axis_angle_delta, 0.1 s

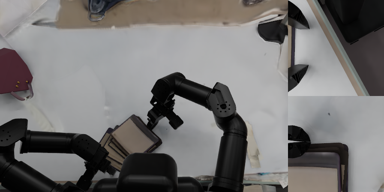R 391 -23 13, -21 25 -94, -62 71 33, 0. L 192 202 -1, 0 0 -100, 51 86 0, 76. Camera -18 -4 1198, 44 1 -90, -1 -100 -2

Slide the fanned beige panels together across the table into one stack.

right position: -0.7 1.0 -0.1; rotation: 0.66 0.67 0.34 0.8
left position: 0.0 0.0 0.0; rotation: -0.05 0.84 0.53 0.1; gripper: 7.5
